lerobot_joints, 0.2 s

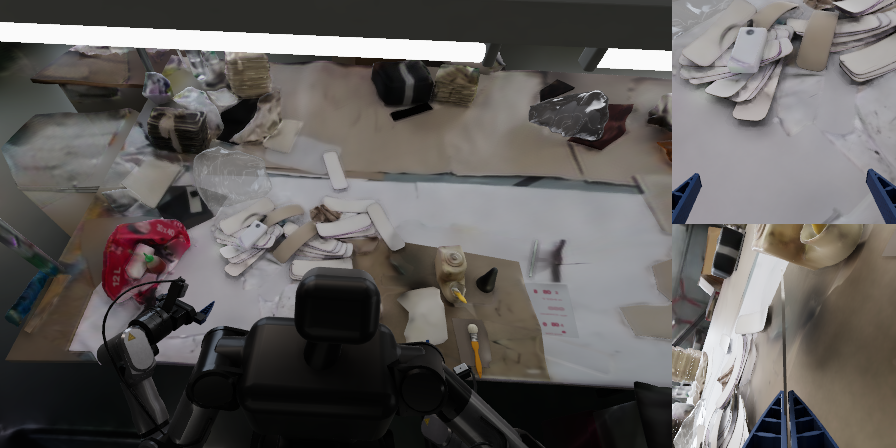R joints 46 -59 34 -112 111 52 123, 186 -331 131, 95 0 -31, -28 -39 -87, 2. L joints 29 25 55 -124 -87 -78 -39, 248 416 259, 77 -30 -57, -37 -93 -1, 101. Camera -192 -34 1362, 56 2 -83, 6 -100 1
{"right_j1.pos": 46.3, "right_j2.pos": -58.6, "right_j3.pos": 33.6, "right_j4.pos": -112.5, "right_j5.pos": 111.0, "right_j6.pos": 52.0, "right_j7.pos": 123.1, "right_grip.pos": 2, "left_j1.pos": 29.4, "left_j2.pos": 25.1, "left_j3.pos": 55.1, "left_j4.pos": -123.9, "left_j5.pos": -86.6, "left_j6.pos": -77.7, "left_j7.pos": -39.0, "left_grip.pos": 100}

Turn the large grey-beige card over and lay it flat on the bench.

{"right_j1.pos": 46.6, "right_j2.pos": -60.9, "right_j3.pos": 32.4, "right_j4.pos": -116.8, "right_j5.pos": 102.2, "right_j6.pos": 45.9, "right_j7.pos": 135.5, "right_grip.pos": 0, "left_j1.pos": 29.4, "left_j2.pos": 25.1, "left_j3.pos": 55.1, "left_j4.pos": -123.9, "left_j5.pos": -86.6, "left_j6.pos": -77.7, "left_j7.pos": -39.0, "left_grip.pos": 100}
